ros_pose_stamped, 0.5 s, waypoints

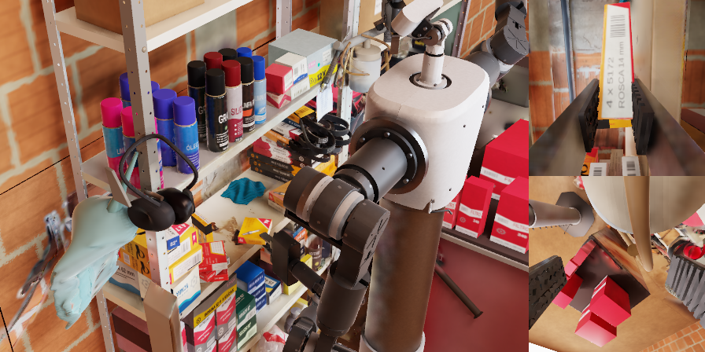R 338 -504 484, -2 0 -100, 65 -76 -1, 80. L 421 37 35, 95 -31 -1, -1 1 -100, 21. Camera -511 1331 1360, 48 -67 -57, -81 -59 0
right_pose: {position: {x: 0.3382, y: -0.5045, z: 0.4835}, orientation: {x: -0.938, y: -0.346, z: 0.011, w: 0.002}}
right_gripper: {position: 0.0800}
left_pose: {position: {x: 0.4211, y: 0.0369, z: 0.0354}, orientation: {x: -0.416, y: 0.576, z: -0.569, w: 0.414}}
left_gripper: {position: 0.0206}

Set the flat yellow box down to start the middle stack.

left_pose: {position: {x: 0.4227, y: 0.0397, z: 0.0251}, orientation: {x: -0.420, y: 0.575, z: -0.566, w: 0.416}}
left_gripper: {position: 0.0068}
